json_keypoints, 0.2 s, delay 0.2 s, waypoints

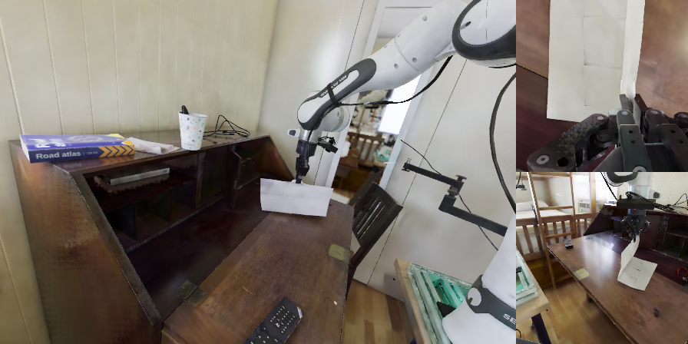R 509 -343 158, 0 0 -100, -42 91 0, 9. Camera 386 491 447, 32 -89 -33, -91 -39 17
{"arm": {"points": [508.5, -343.0, 278.2, 514.7, -355.8, 158.2, 502.7, -329.6, 158.3]}}

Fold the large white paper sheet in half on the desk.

{"arm": {"points": [507.2, -341.4, 276.0, 510.9, -349.9, 156.0, 502.6, -331.7, 156.1]}}
